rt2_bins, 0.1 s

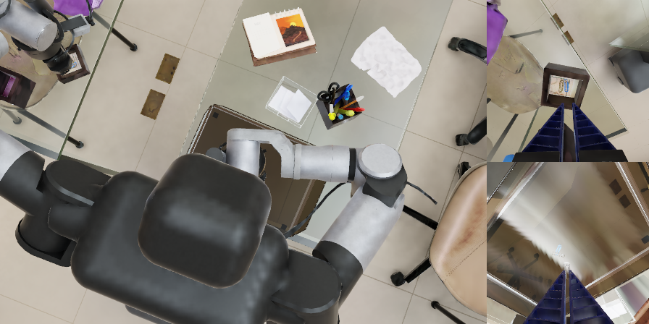R 208 -37 70, 1 0 -100, 67 75 0, 7. L 278 495 75, 0 0 -100, -57 -82 0, 15. Camera 109 -67 1408, 7 3 -100, 36 -93 -1

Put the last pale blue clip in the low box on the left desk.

0 125 113 129 128 128 120 245 125 114 128 129 128 125 219
